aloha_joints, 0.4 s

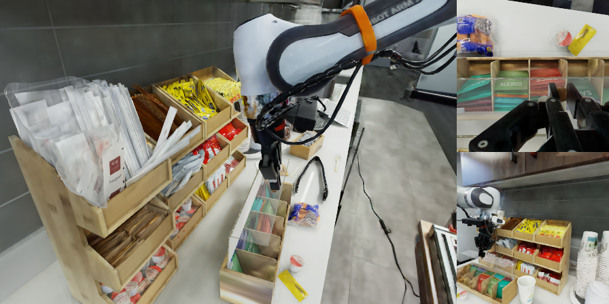R joints 36 11 -23 -110 5 106 0, 511 136 212, -25 -4 -97, -18 98 1, 16. Camera 376 625 559, 42 -77 -48, -87 -50 5
[0.620, 0.196, -0.393, -1.925, 0.095, 1.855, -0.006, 0.18]

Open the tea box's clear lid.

[0.608, 0.290, -0.391, -1.795, 0.117, 1.778, -0.014, 0.01]
